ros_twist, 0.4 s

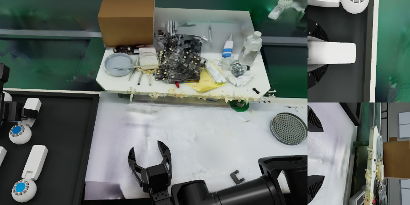R 442 -33 28, 97 -10 -24, -10 -99 0, 77. L 674 298 52, 39 -16 -91, -38 -92 0, 40. Camera 153 51 743, 51 -20 -84, -36 -93 0

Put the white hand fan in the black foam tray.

right_twist: {linear: {x: 0.000, y: 0.000, z: 0.000}, angular: {x: 0.00, y: 0.00, z: 0.00}}
right_gripper: {position: 0.077}
left_twist: {linear: {x: 0.002, y: 0.001, z: -0.029}, angular: {x: 0.00, y: 0.00, z: 0.00}}
left_gripper: {position: 0.000}
